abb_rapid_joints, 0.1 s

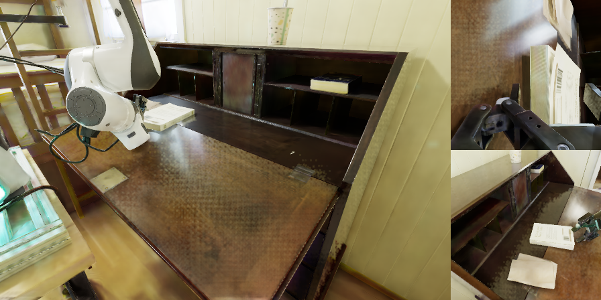R joints -6 15 -21 -160 104 111 -67, 395 15 20, 61 66 -43, 47 13 87, 68. Camera 67 -669 284, 65 60 -47, 68 -73 0
MoveAbsJ [-6.4,14.9,-20.5,-159.7,104.2,111.3,-67.4], vmax, fine, tool0;
g_MoveTo 68.3;

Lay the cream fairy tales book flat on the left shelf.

MoveAbsJ [-6.5,16.5,-20.2,-158.5,104.6,111.9,-66.4], vmax, fine, tool0;
g_MoveTo 67.7;
